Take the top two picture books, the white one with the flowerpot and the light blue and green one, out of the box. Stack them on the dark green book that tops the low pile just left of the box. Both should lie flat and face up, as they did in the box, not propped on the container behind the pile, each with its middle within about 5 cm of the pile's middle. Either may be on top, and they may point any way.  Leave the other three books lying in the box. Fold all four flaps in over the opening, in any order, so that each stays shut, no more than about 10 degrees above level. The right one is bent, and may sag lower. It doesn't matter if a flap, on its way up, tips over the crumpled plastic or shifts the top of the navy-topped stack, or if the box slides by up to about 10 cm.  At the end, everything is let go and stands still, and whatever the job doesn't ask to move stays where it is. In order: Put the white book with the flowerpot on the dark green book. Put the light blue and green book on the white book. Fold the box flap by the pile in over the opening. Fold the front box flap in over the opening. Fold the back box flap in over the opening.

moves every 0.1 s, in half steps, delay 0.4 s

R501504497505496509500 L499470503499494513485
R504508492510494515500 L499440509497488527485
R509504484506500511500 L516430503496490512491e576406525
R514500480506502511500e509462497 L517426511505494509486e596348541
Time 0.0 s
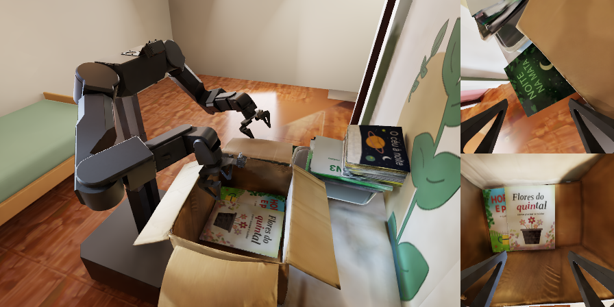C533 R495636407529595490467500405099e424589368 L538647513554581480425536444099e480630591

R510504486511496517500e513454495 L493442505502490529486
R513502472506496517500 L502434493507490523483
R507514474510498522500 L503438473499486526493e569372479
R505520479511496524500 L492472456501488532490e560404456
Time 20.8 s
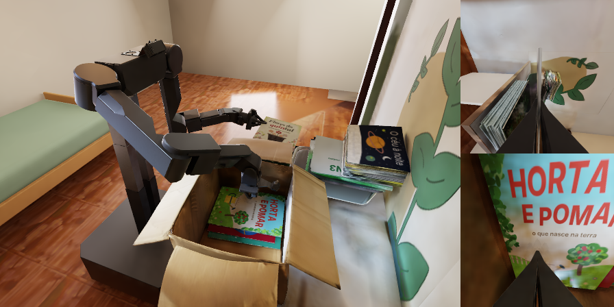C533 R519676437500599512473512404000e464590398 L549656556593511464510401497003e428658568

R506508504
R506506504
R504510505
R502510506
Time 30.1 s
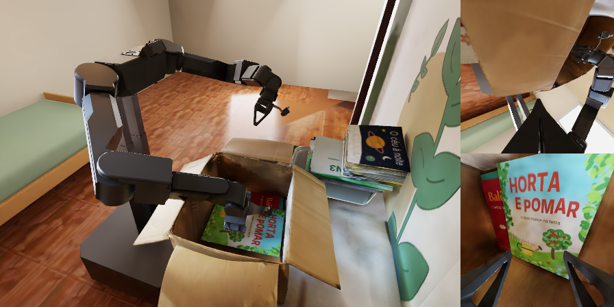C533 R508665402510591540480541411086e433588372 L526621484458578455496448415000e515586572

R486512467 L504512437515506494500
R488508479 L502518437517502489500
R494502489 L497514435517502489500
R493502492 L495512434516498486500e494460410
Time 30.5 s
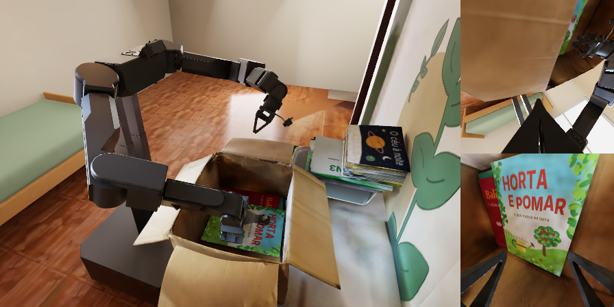C533 R506666396511589544481545413099e430588371 L524621470448579466486453413000e519579555

R493502492 L495516436517496483500e488460411
R493502492 L497514441521498482500
R493502492 L504510460512496487500
R494502496 L505518462513496484500
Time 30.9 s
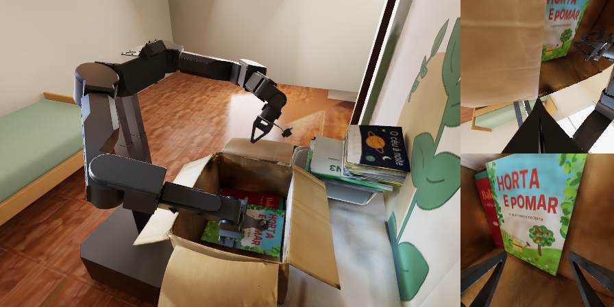C533 R505667394511589544480545413099e429589371 L520625454452584476480463409000e519575535

L509528460516494479500
L501528452516496479500
L494538460512500476500
L513558478514496469500
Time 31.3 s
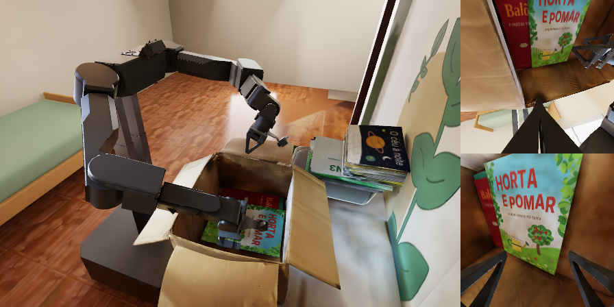C533 R504667393511589544480545413099e429588370 L516628445458589484476472407000e516571521

L515552494511496479500
L507564502510498481500
L510570505507498474500e489532483
L507572508508500476500
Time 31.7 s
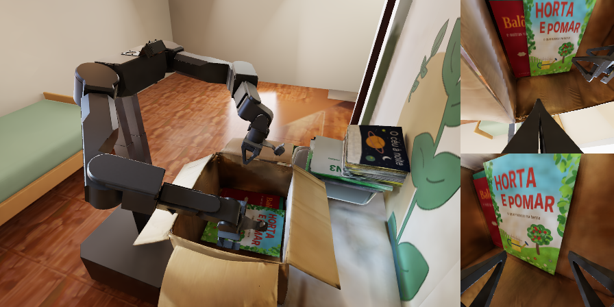C533 R504667393511589544479545413099e429588370 L514634436472596491473484405000e512571509

L496574508508502482500
L499572503504502482500
L498570505503500484500
L501546508503500490500
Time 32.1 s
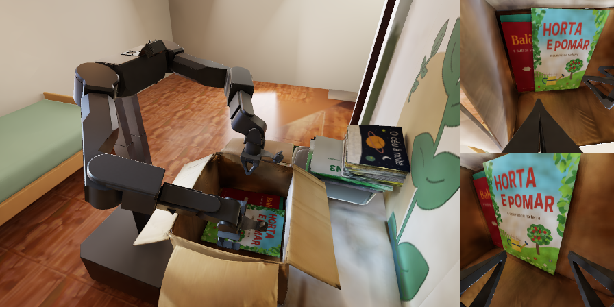C533 R504667393511589544479545413099e428588370 L516646435489599496473493404000e509577504

L504536505501500491500
L510532505500500489500
L504536505502500493500
L504534505502500493500
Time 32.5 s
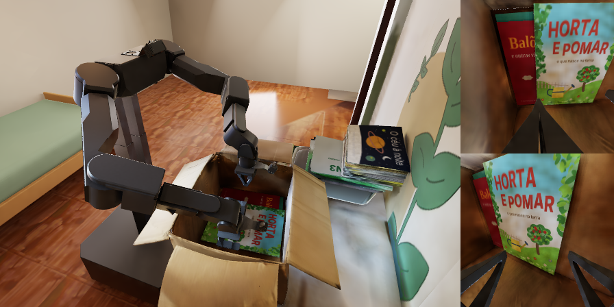C533 R504667393511589544479545413099e428588370 L515659435499600497472497404000e507586502

L508524504502498493500
L511520507502498493500
L513520506502498493500
L513520506
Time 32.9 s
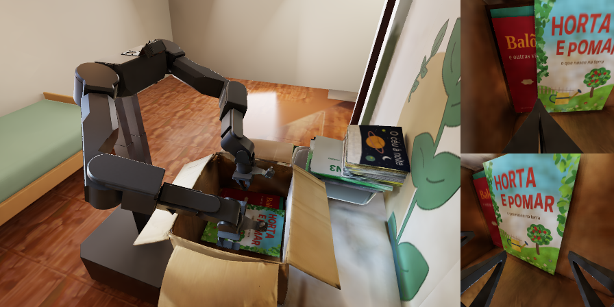C533 R504667393511589544479545413099e428588370 L514665435504600497471498404000e506590502

L513520506
L513518506500496496500
L514512508500496496500
L511508507
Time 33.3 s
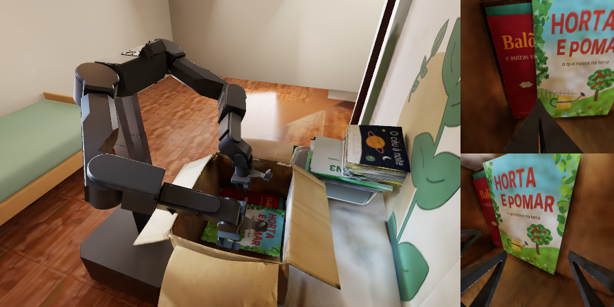C533 R504667393511589544479545413099e428588370 L514668435507600496470499405000e505594502

L515500505
L515500505
L517500504
L517500504
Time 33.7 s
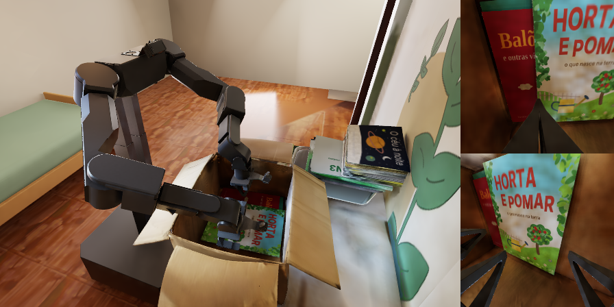C533 R504667393511589544479545413099e428588370 L514671435508600496470499404000e504595502

L515500505
L510498503
L507498502
L504498500
L503500501
hold
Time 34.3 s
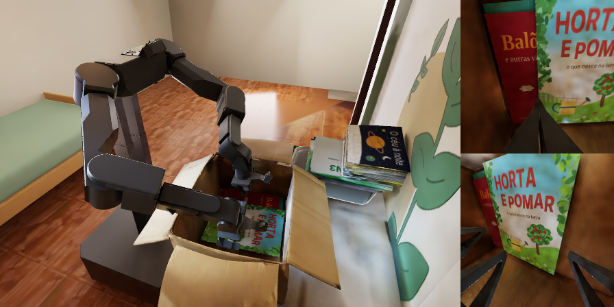C533 R504667393511589544479545413099e428589370 L515671436509600497471499404000e504595502

hold
R501516502 L502522506501500502500
R501530504500502500500 L504546511503500507500
R503542507 L501554515504500505500
R506544511 L499550513
R511542517501500502500 L491536505
R508542516 L492528501
R507528519502500499500 L491518499
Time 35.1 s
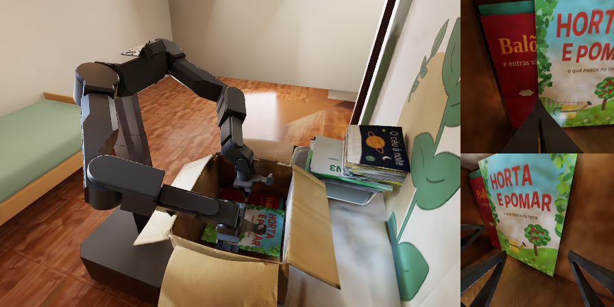C533 R503670392511589544478545413099e428590371 L517674436507600496471498404000e504597502

R508514527 L491512499
R511502534504498499500 L491506499
R513500542506496500500 L491506499
R511482534510496498487 L491506499
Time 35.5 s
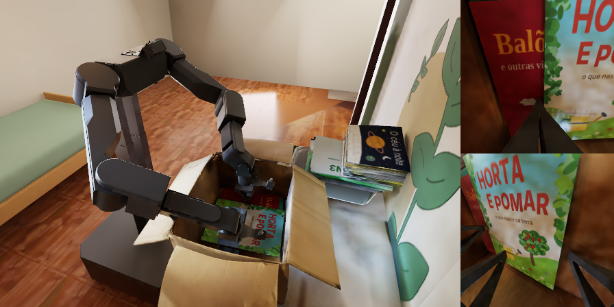C533 R504677394512589544477546414099e431594373 L517680437507600497472499404000e503600502

R508466521511496496487 L491506499
R505448507514496493474 L491506499
R506436500517498494482 L493504498
R510426509520496490467 L492504496
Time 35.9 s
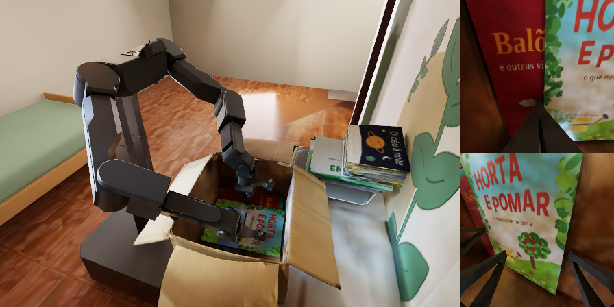C533 R505677396513588547475548416094e430594373 L517680437507600497472499404000e502600502

R518416521523496487479 L493502498
R522414537525496486469 L494500496
R524422553524494489483e489508498 L494500496
R521434556520494490476e490516502 L495500498
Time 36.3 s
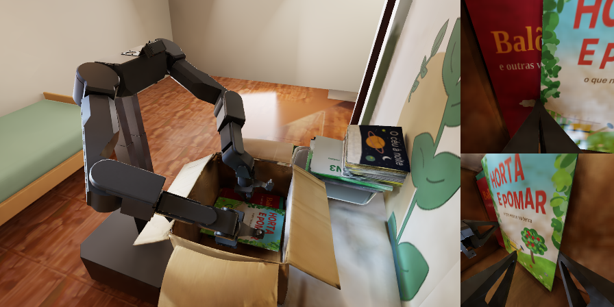C533 R503671395513583555475556421061e427593371 L517681437507600498472500404000e502600502

R521444556519496489487 L495500498
R508474544511494496483
R505488526504496499492
R504496516
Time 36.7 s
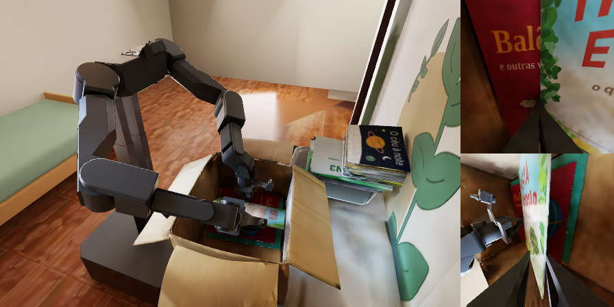C533 R506656399518572567479569431020e424591369 L517681437507600498472500404000e502600501

R505498513
R503498514
R505500513 L497470499
R503500514 L497442499
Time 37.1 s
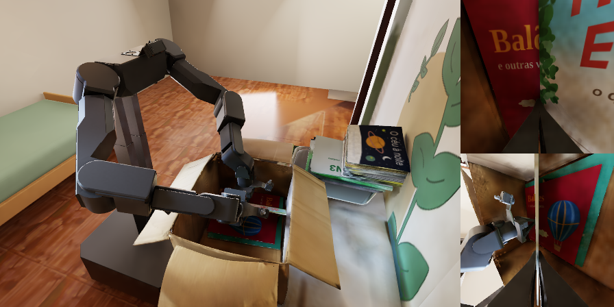C533 R507651404520567571482574435003e423592369 L517681437507600498472500404000e502600501

R504500511 L506416493
R503500509e498520505 L524430495
R499472492e487508499 L530418501496498495500e524458519
R492446478504500499498 L519398506e527448522
